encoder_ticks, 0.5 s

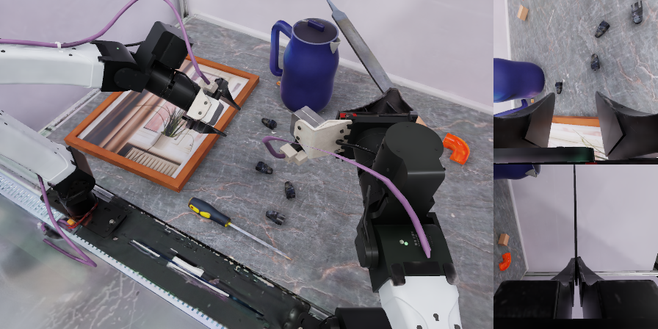R joints 30 34 38 -4 3 -90, 264 -197 343, 88 47 1, 0 0 100, 4. L joints -30 67 44 -17 31 66, 263 83 157, 30 -78 -55, -83 7 -55, 57. Camera -205 -227 716, 54 31 -78, 50 -87 0
2392,2433,2478,2005,2078,1025,4,1707,2814,2547,1858,2403,2794,57

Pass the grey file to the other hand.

2222,2543,2370,2235,1607,1036,0,1806,2635,2388,2069,2556,2946,58
